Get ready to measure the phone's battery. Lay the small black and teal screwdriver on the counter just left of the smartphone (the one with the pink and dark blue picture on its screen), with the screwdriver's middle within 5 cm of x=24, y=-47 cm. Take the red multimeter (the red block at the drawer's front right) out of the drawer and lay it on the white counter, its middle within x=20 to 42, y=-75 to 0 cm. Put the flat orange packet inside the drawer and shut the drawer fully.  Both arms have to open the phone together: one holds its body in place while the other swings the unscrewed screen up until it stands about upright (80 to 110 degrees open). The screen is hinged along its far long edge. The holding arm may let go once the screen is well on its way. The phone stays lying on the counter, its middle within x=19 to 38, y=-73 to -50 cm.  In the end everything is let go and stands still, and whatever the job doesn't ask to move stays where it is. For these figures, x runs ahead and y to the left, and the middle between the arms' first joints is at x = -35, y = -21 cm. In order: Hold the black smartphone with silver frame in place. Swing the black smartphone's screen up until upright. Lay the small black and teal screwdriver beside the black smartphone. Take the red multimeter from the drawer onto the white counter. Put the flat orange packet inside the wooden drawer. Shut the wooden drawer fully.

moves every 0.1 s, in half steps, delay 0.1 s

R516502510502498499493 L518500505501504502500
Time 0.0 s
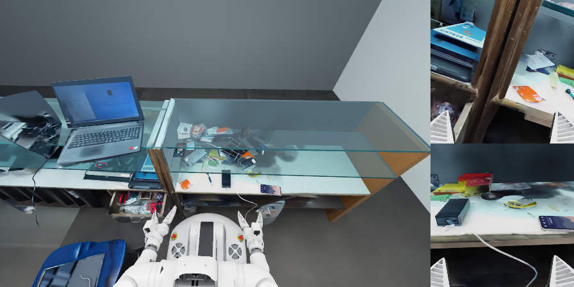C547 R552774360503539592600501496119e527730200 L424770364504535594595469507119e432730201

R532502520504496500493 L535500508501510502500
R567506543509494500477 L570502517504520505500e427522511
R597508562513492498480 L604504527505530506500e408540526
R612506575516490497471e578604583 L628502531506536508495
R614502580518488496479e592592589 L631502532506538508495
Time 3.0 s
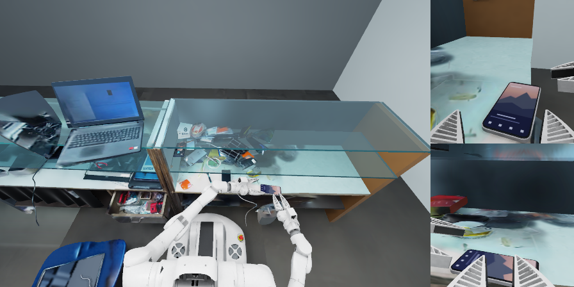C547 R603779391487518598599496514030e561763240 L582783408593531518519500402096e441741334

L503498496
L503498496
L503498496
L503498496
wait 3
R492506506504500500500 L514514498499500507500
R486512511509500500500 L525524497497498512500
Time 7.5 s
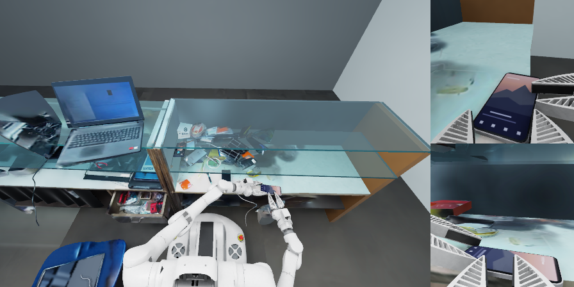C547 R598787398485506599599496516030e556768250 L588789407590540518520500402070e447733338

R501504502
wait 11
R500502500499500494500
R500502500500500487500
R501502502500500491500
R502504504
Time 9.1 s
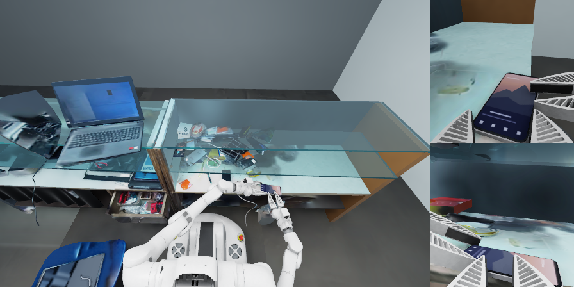C547 R598787399485507599598491516030e556768251 L587789408590540518520500402070e447733338

R502504504
R501504502
R502504499 L500502496
R502504499 L500502496
R500504500 L500500496
R502504499 L500500496
R502504499 L500502496
R502504499 L500502496
R502504499 L500500496
R502504499 L500500496
R502504499 L500502496
R502504499 L500502496
R502504499 L500500496
R501500502 L500500496
R501498502 L500500496
R502494504 L500502496
R502492504 L502502495
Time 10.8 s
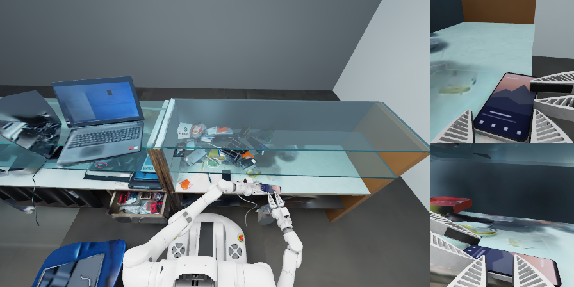C547 R598787400485507599598491516030e556768251 L587789408590540519520500402070e447733338

R502488504 L502500495
R502484504501500497500 L501500493
R502482504 L503502492
R504482503503500496500 L502502490
R504482503 L504500489
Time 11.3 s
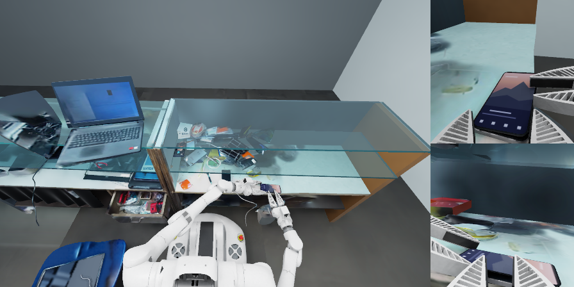C547 R598785401485508599598490516030e557768251 L587789409590540519521500402069e447733338

R503478505502500495500 L504502489
R503476505 L504502489
R502478504 L505502487
R503482501 L505502487
R503482501501500497500 L505502487
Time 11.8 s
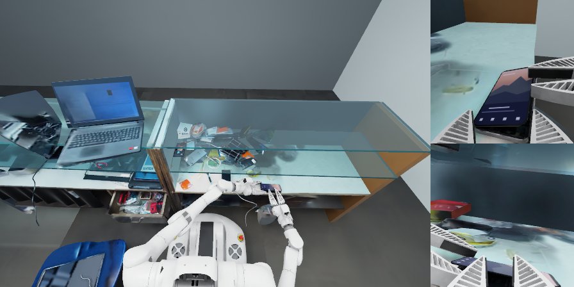C547 R598781402485507599598487516030e558767250 L587789409590540519521500402069e447733338

R501482488 L505502487
R503488474 L502500495
R502492459498502501495 L502502495
R499494452496502502495
R500508467482506504492
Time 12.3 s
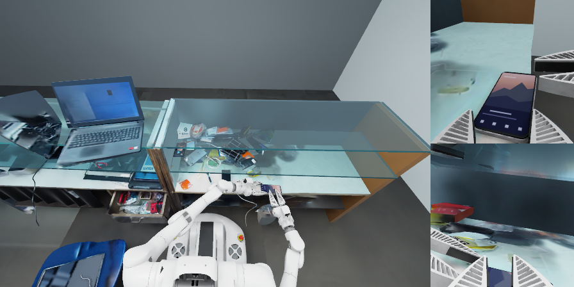C547 R597777396485508599598486516025e558766245 L587789408590540518520500402068e447733338

R501522484470510506494
R497526490465510506493
R498526492464510504495
R498522492469508504493
R497516495473506504495
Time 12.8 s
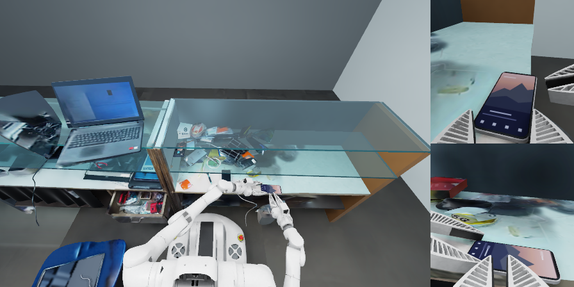C547 R596783394492532594599494511014e561763240 L587789408590540518520500402068e447733338

R499510498479506503500
R503500501489504501500
R503500501491504500500
R502502499487504502500
R500502500486504502500
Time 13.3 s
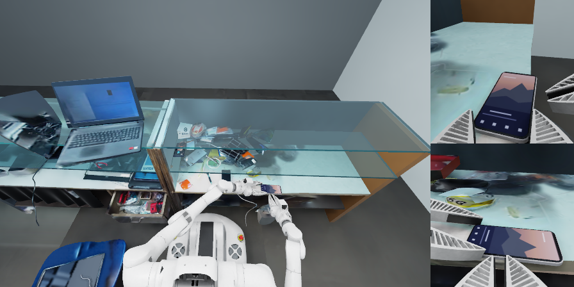C547 R596787393495547588600498507011e566763244 L587789408590540518520500402068e447733338

R503502501486504502500
R503500501489504501500
R505496502
R501494502
R500496500
